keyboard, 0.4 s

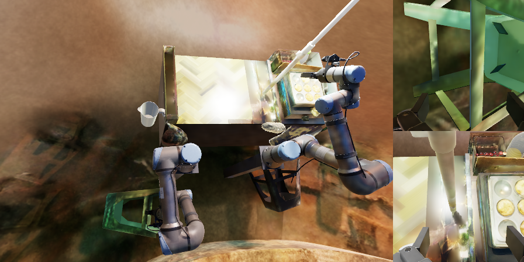R 853 976 688, -4 87 49, 100 1 6, 87. L 58 1854 -61, -30 95 1, -95 -30 4, 88. Camera 2297, 20 93 30, 98 -21 0

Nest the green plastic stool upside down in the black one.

L> a15 f2
